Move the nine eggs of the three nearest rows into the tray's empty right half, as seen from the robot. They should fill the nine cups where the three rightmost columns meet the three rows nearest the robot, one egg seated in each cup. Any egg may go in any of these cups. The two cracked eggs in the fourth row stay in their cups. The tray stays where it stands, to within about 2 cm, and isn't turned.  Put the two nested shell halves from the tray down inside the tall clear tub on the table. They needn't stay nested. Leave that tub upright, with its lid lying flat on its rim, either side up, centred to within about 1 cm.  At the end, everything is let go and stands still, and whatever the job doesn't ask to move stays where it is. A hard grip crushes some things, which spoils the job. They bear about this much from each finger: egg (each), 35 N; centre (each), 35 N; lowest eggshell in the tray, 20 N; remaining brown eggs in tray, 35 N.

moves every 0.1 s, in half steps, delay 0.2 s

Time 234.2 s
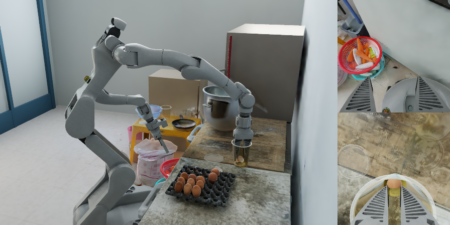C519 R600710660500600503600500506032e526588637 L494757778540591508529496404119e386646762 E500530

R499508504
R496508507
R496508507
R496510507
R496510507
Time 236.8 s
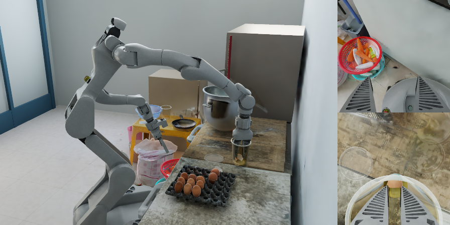C519 R599710661499600509600500507032e525587635 L494757778540591508529496404119e386646762 E500530

R501498502
R504496501
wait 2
R502500499498500499500
R501502496494502498500
R502502494
R500504494496500501500
R500506492494500500500
R494510492494498500500
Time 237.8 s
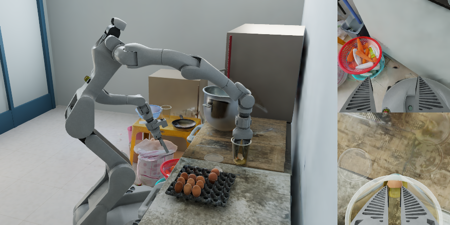C519 R600710662500600508600499506032e526587635 L494757778540591508529496404119e386646762 E500530

R495512490494498500500
R499508489
R499508489
R495512488
R495512490
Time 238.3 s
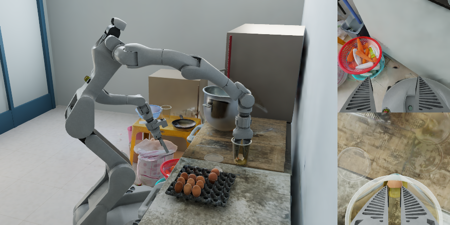C519 R600710662501600506600499507032e526587637 L494757778540591508529496404119e386646762 E500530

R497510491
R499510491
R496512493
R493510496
R495508496498500501495
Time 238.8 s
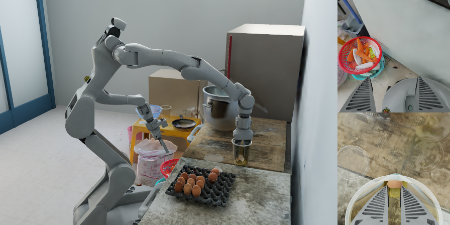C519 R600711661501600505600499506032e526588637 L494757778540591508529496404119e386646762 E500530

R497506497498500501495
R495506496498500501495
R494506498
R494506498
R500500500
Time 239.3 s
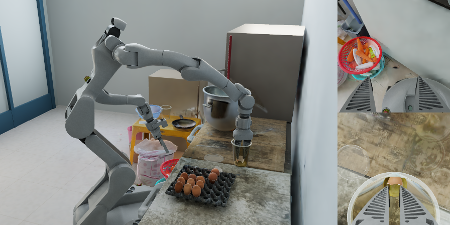C519 R600712661500600504600499506026e526589637 L494757778540591508529496404119e386646762 E500530

R500500500
hold
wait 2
R499492498500500500495
R499484496500500500495
R506476495502484494495
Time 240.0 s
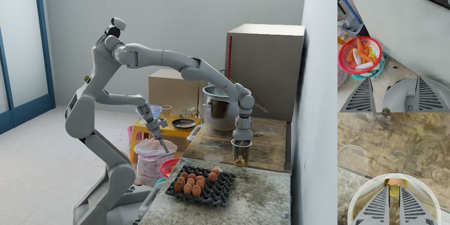C519 R599712661500600504600500506025e526588637 L494757778540591508529496404119e386646762 E500530

R507474496504468489495
R507480504508462488495
R508486507507462490500
R507494504505466491500
R506496506505472491500
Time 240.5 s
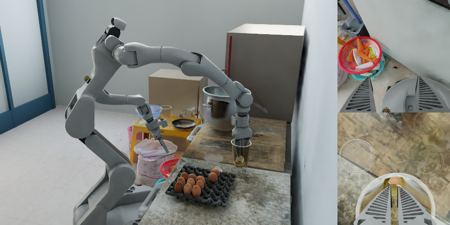C519 R600709662505600507596493528016e526581631 L494757778540591508529496404119e386646762 E500530

R503496503504476493500
R503496503504476493500
R503496503504476493500
R501496502504476493500
R502496501502484494500
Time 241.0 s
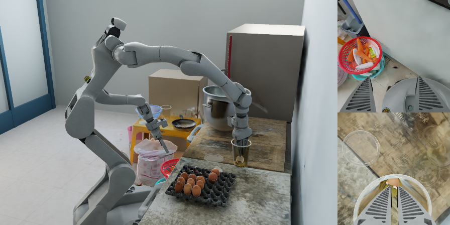C519 R601708663510599512585485551015e525579628 L494757778540591508529496404119e386646762 E500530

R502496501502482494500
R503496503504476493500
R502496501504476493500
R501500498504472493500
R498502499505466491500
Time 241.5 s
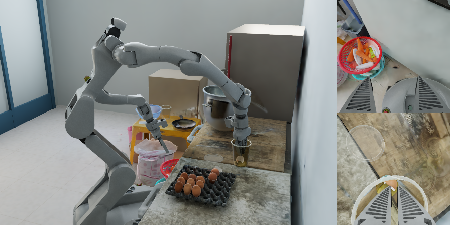C519 R602708665513598517572479566015e524579626 L494757778540591508529496404119e386646762 E500530

R495504496502478494500
R494504498501478496500
R498502501504468493500
R494504500504478495500
R491504495500494500500
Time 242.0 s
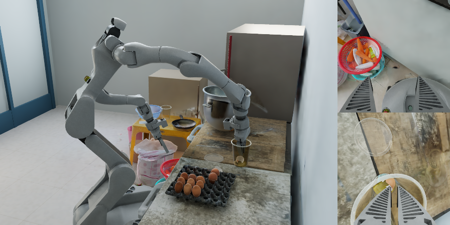C519 R603707666515596524552471581015e524581626 L494757778540591508529496404119e386646762 E500530

R495502496
R500500494
R499498496
R499498496
R501498496
R501500496
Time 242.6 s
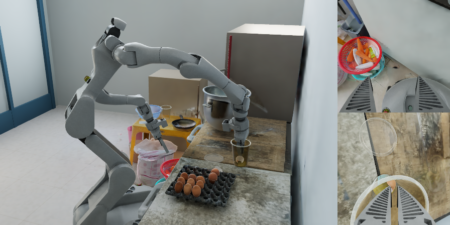C519 R602708666515596526546470584015e524582626 L494757778540591508529496404119e386646762 E500530

hold
hold
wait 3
R501502496
R502504494
R499508496
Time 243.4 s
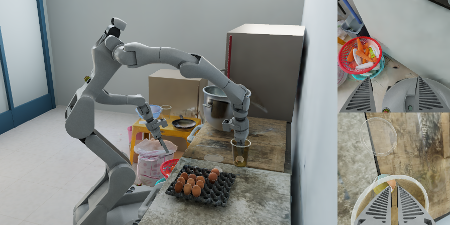C519 R602708665515596525547470583015e524582626 L494757778540591508529496404119e386646762 E500530

R496508501
R495508509
R494508513
R494508513
R495508511
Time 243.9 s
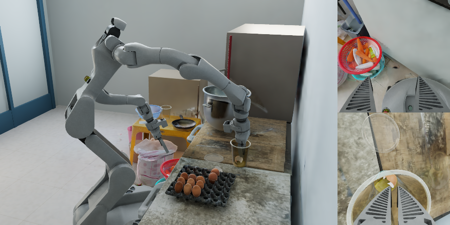C519 R603709662515596524547471583015e523583626 L494757778540591508529496404119e386646762 E500530

R496506511
R496506511
R496508513
R494510513
R491510514
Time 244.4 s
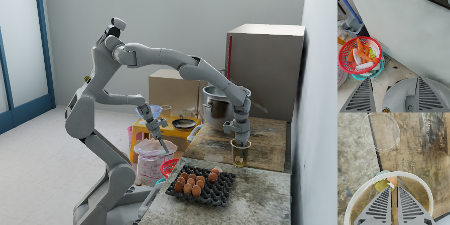C519 R603710662516596524547471583015e523584626 L494757778540591508529496404119e386646762 E500530

R491510514
R494506513
R496506513
R494508513
R492508512
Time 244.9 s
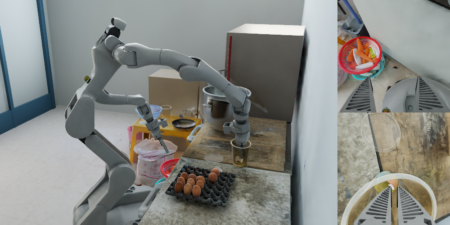C519 R603711662515596524547471583014e523586627 L494757778540591508529496404119e386646762 E500530

R491506514
R491506514
R491506514
R490506514
R490506514
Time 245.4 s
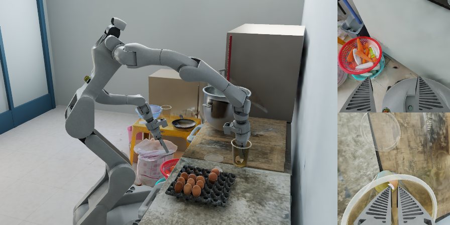C519 R604711662516596524547471583014e523586627 L494757778540591508529496404119e386646762 E500530

R492506512
R493506510
R492506512
R490506512
R490506512501498502495
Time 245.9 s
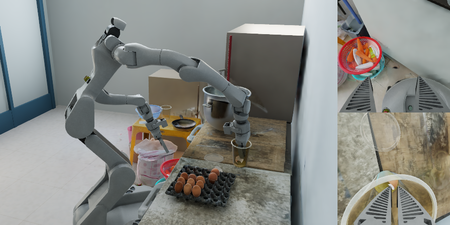C519 R603711662516596525547471583014e523586627 L494757778540591508529496404119e386646762 E500530

R492506512501498502495
R492506512501498502495
R490506512
R490506512
R492506512
R493506510
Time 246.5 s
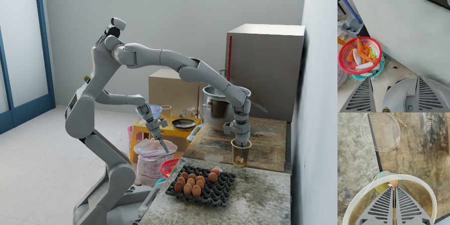C519 R603711663515596525547471583004e523587628 L494757778540591508529496404119e386646762 E500530

R493506510
R490506512
R490506512
R493500510
R493494510
R491488508
R495484503
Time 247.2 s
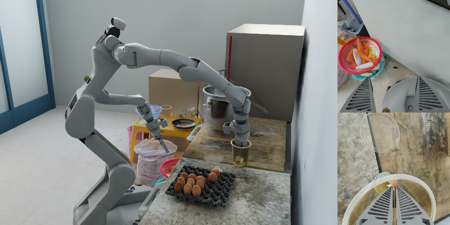C519 R603711664515596525547471583004e523586627 L494757778540591508529496404119e386646762 E500530

R499480502
R498480499
R499480498
R499480498
R501488498e494494486
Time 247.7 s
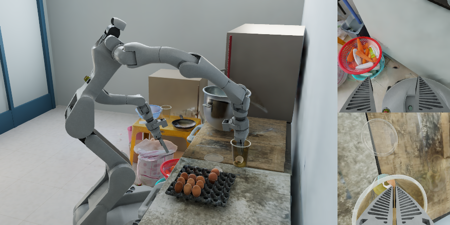C519 R601707664514596526547471583004e523581625 L494757778540591508529496404119e386646762 E500530

R500494500e495502488
hold
R496506501
R499502504
R499502504
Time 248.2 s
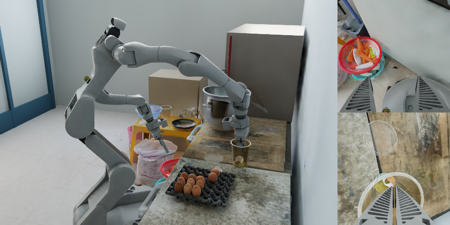C519 R601704664515596525547471583004e522579623 L494757778540591508529496404119e386646762 E500530

R499502504
R499504504
R498502501
hold
hold
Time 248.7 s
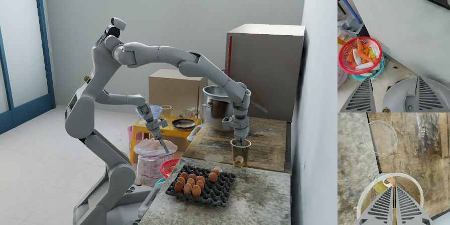C519 R601705664514596525547471584004e522580623 L494757778540591508529496404119e386646762 E500530

R504498499
hold
hold
hold
hold
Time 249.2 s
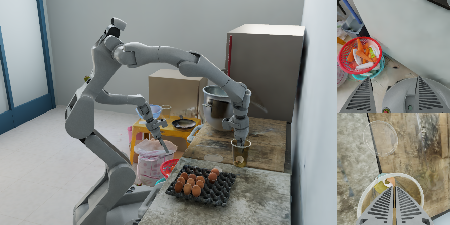C519 R601705664514596525547471584004e522579623 L494757778540591508529496404119e386646762 E500530

R498488501500500500509
R498474499500500500509
R498464487500500500505
R495458482
R491454481
R494450479
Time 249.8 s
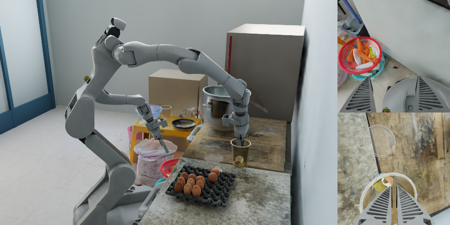C519 R600699664514595526546470584011e522575621 L494757778540591508529496404119e386646762 E500530

R499448483
R503446490
R503446497e486478477
R501446498e484482476
R501468498
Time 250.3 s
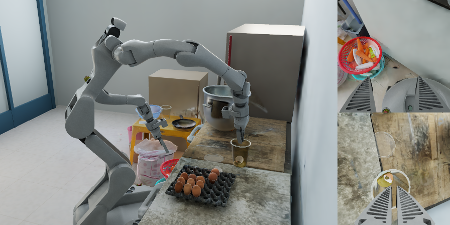C519 R599686661514596526546471584011e519567616 L494757778540591508529496404119e386646762 E500530

R501488498
hold
hold
hold
hold
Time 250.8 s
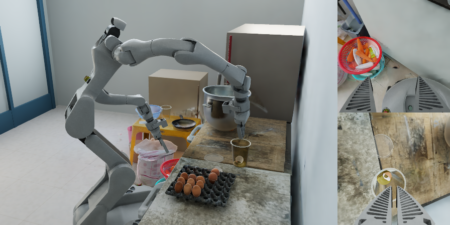C519 R599681661514596526546470584011e517565613 L494757778540591508529496404119e386646762 E500530

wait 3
R503500497501504498500e497498497
R514500490501512498500e494498492
R531498474501524496500e491500487
R540498460503536497500e487502481
R542498444505548497500e482502476
R536502423506556500500e479504473
R524508407505562504500e476504470
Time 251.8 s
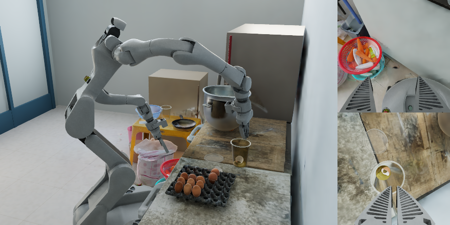C519 R605680656521595525561467572011e515565610 L494757778540591508529496404119e386646762 E500530

R506516397505568510500e474508469
R480524394506572514500e470508468
R453534394506574521500e468510467
R425538402508574528500e468512469
R404542418510570530500e467512471
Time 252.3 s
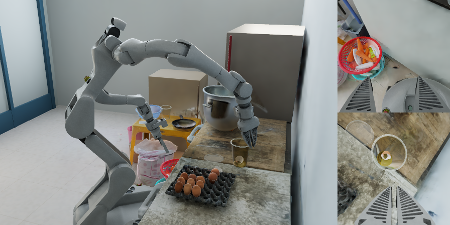C519 R606683634526595516593471525011e509566603 L494757778540591508529496404119e386646762 E500530

R385544438510566535500e466512473
R374538461510560536500e470512476
R375532478510554535500e473512479
R382526495511546533500e474512482
R401516503510536528500e481512488
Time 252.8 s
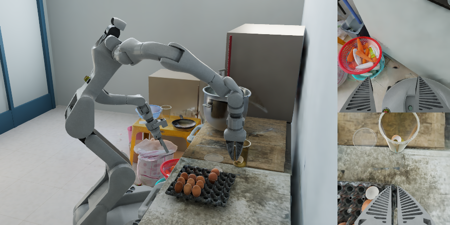C519 R580692619505599515594500467011e501569597 L494757778540591508529496404119e386646762 E500530

R422510508508526523500e486508491
R451508504504516514500e493506496
R479504500500506506500e498502499
R492504498
R495504496
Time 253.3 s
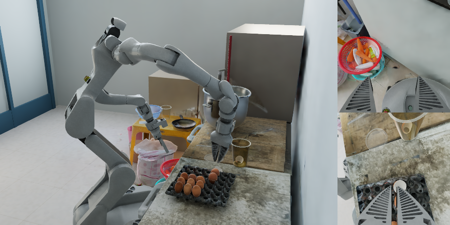C519 R561695621491597522582520447011e497571594 L494757778540591508529496404119e386646762 E500530

R493504496
R495504496
R495504494
R497504495
R497502497
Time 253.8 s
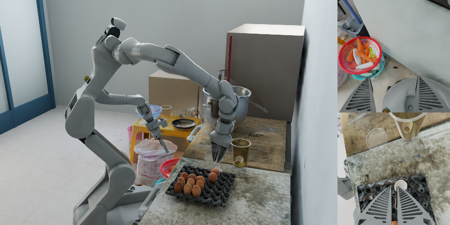C519 R561695621491597522582520446011e497571594 L494757778540591508529496404119e386646762 E500530

hold
hold
hold
hold
R500500500500500500488
R500500500500500500488
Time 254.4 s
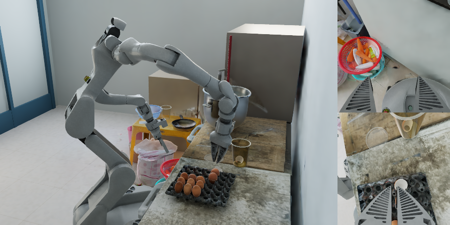C519 R560695620491597522582520446011e497571594 L494757778540591508529496404119e386646762 E500530

hold
R501502498
R501502498
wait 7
R501508504491500501514
R500518506480502502510
R497512510487500502507
R492514506489500503509
